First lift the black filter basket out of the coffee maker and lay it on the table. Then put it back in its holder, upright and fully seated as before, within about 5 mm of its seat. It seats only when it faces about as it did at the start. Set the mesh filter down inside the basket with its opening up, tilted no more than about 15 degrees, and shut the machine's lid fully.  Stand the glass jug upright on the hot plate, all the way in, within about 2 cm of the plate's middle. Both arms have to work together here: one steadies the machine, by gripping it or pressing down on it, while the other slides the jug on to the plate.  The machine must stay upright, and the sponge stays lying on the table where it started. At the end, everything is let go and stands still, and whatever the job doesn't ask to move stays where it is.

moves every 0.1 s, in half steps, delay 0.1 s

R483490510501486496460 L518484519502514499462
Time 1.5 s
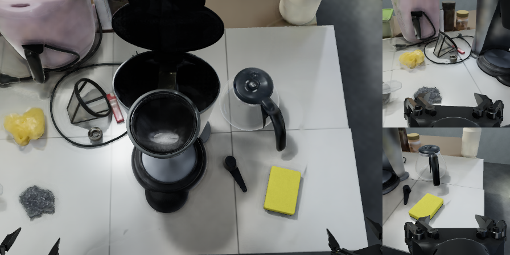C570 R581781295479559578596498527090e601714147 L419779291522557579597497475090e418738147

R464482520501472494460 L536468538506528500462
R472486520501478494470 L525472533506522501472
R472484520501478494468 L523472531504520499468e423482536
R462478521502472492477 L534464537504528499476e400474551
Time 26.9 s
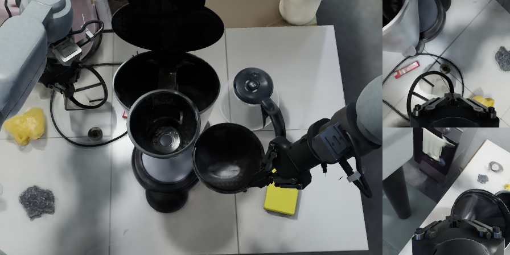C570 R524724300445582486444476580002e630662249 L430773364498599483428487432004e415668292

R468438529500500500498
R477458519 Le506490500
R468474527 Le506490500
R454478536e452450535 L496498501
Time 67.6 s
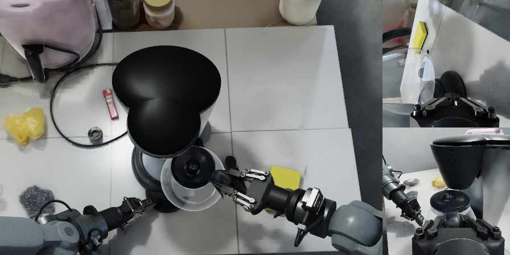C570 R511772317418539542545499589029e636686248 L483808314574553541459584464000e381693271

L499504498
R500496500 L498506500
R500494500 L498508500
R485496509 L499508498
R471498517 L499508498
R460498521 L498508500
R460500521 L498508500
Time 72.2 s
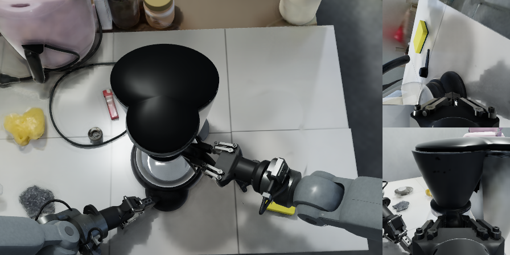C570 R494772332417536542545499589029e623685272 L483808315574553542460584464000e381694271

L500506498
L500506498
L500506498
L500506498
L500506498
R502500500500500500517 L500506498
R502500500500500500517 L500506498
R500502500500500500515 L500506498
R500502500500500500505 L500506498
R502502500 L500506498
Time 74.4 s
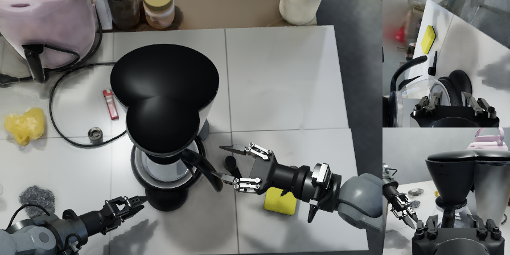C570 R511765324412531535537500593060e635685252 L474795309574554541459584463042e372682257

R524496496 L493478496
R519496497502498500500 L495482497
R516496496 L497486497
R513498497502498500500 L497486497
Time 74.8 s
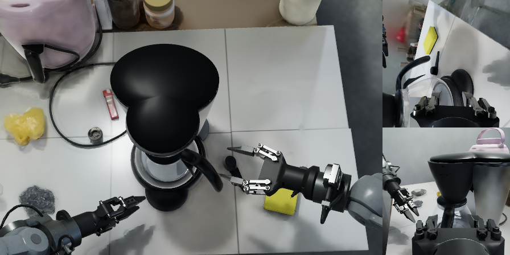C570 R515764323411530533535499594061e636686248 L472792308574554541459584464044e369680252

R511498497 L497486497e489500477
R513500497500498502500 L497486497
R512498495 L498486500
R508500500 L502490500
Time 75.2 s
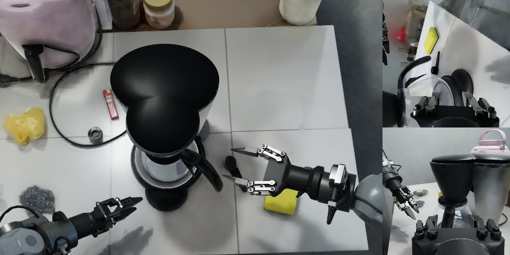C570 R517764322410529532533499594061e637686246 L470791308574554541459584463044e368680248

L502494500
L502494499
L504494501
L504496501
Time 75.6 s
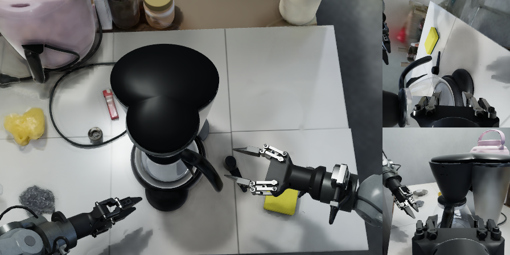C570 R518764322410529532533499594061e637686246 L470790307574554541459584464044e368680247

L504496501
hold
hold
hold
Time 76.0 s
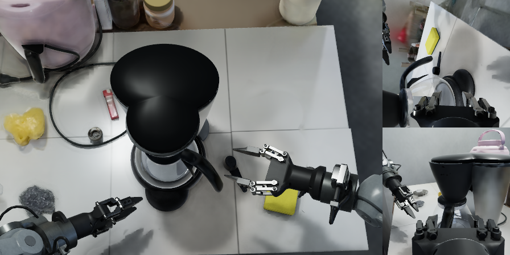C570 R518764322410529532533499594061e637686246 L471790308574553541460584464044e368680247

hold
hold
hold
hold
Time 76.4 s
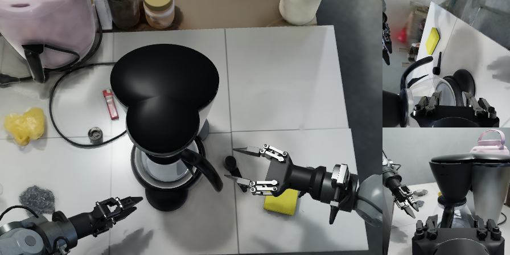C570 R518764322410529532533499594061e637686246 L471789308574553541460584464044e368680247

hold
hold
hold
hold
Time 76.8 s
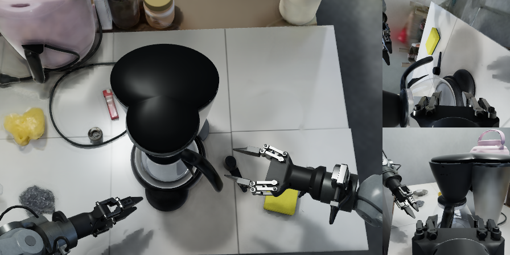C570 R518764322410529532533500594061e637686246 L471789308574553541460584464044e368680247

hold
hold
hold
hold
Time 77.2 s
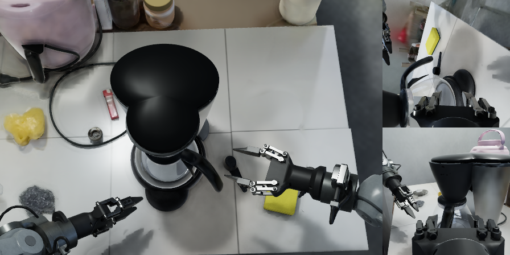C570 R518764322410529532533500594061e637686246 L471789308574553541460584464044e368680247

done
